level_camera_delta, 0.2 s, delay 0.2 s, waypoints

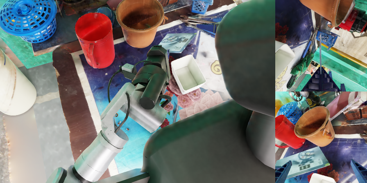R 226 622 523, -74 46 49, 67 44 59, 103. L 94 658 436, 28 45 85, -21 -84 51, 2. Camera 842, 0 91 41, 100 0 0

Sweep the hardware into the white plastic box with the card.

R470490430439518542500 L499499500500500500498
